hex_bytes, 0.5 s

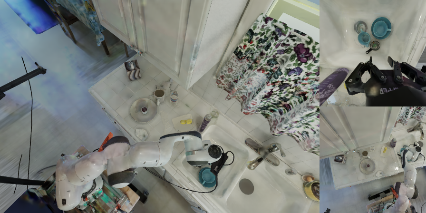R 284 1168 196, 4 100 7, -62 8 -78, 60. Camera 1438, 0 89 45, 100 0 0

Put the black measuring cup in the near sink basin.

7D67F27997F87FC808501
